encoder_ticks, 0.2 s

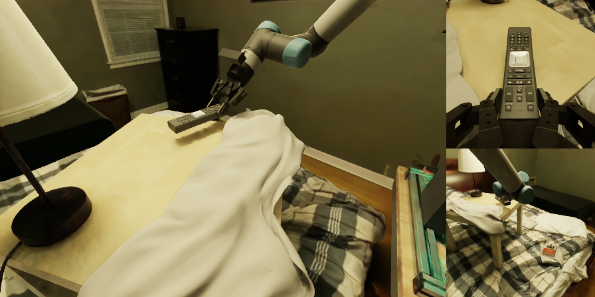R joints -192 -52 100 -146 -42 -81, 694 175 66, 24 70 -67, 95 -31 2, 46. Camera 316 667 335, 48 -66 -57, -82 -57 -3
-138,1456,3191,391,1565,1121,46

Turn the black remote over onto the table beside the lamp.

-138,1427,3184,424,1566,961,6
